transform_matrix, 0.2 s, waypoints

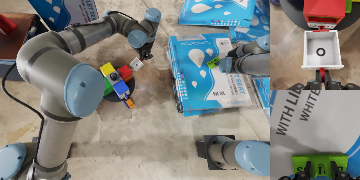R 543 -570 152, 22 11 -97, -49 87 -1, 34. L 555 -51 181, -12 13 -98, 77 64 -1, 9. Camera 75 7 945, 33 -1 -94, -1 -100 1
right matrix: -0.846 -0.487 0.217 0.543 -0.475 0.873 0.109 -0.570 -0.243 -0.011 -0.970 0.152; gripper: 0.034
left matrix: -0.631 0.767 -0.117 0.555 0.756 0.642 0.128 -0.051 0.174 -0.008 -0.985 0.181; gripper: 0.009

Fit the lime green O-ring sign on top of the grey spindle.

right matrix: -0.846 -0.487 0.217 0.543 -0.475 0.873 0.107 -0.570 -0.241 -0.012 -0.970 0.151; gripper: 0.000
left matrix: -0.633 0.766 -0.115 0.554 0.755 0.643 0.127 -0.048 0.171 -0.006 -0.985 0.180; gripper: 0.000
